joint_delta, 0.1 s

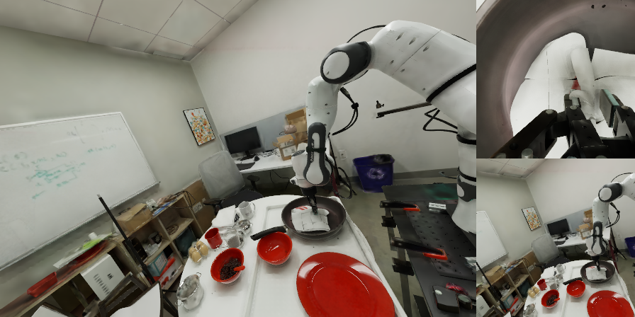R joints -19 36 3 -132 -10 168 -24, 483 -121 51, 0 -1 -100, -32 95 -1, 28. Camera 255 603 625, 62 -75 -21, -77 -54 -35

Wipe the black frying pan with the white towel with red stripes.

R498497502494501502500472
